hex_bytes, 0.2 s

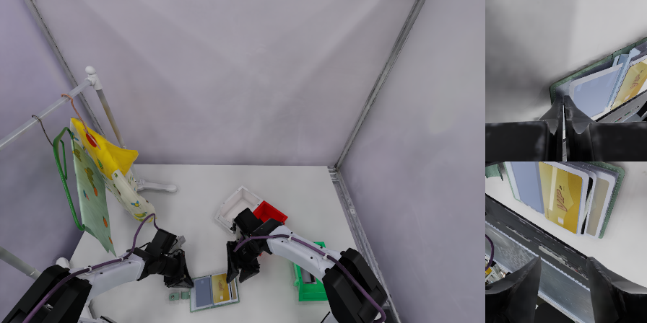R -2 800 230, -50 85 -16, 84 52 17, 44. L -158 877 233, 53 85 9, 83 -53 16, 0. Camera 893, 2 73 68, 100 -3 0

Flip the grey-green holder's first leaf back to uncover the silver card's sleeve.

80582A85184B80D80079A800804803800800800FFF
